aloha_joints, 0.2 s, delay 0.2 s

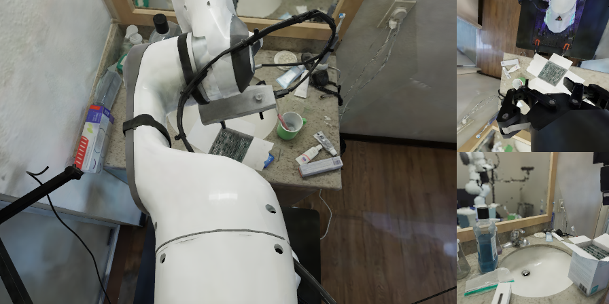R joints 3 -33 7 -140 -11 97 -3, 330 6 315, -14 -26 -95, -24 94 -22, 88. Camera 43 26 909, 33 1 -94, 8 -100 1
[0.053, -0.574, 0.127, -2.447, -0.184, 1.693, -0.059, 1.00]

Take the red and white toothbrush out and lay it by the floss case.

[0.056, -0.604, 0.040, -2.513, -0.183, 1.823, -0.215, 0.57]
